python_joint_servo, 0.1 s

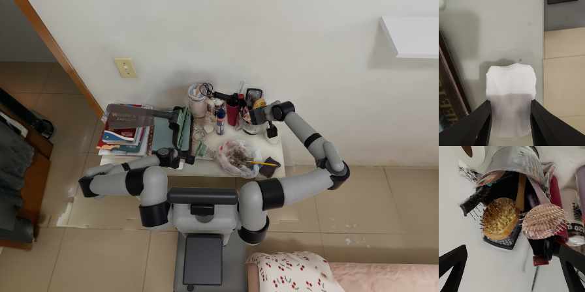R joints -67 67 -58 -108 -88 -48 -21, 509 -227 281, 57 7 -82, -31 94 -13, 90. L joints -29 66 -61 -131 -28 47 -62, 332 195 46, 2 0 -100, -100 10 -2, 35. Camera -176 -39 1235, 47 1 -88, 4 -100 1
right.servo_j([-1.167, 1.164, -1.015, -1.880, -1.527, -0.844, -0.370])
right.gripper.move(0.090)
left.servo_j([-0.506, 1.155, -1.073, -2.279, -0.497, 0.812, -1.089])
left.gripper.move(0.035)

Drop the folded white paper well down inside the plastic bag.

right.gripper.move(0.089)
left.servo_j([-0.575, 1.170, -1.115, -2.300, -0.451, 0.830, -1.094])
left.gripper.move(0.029)
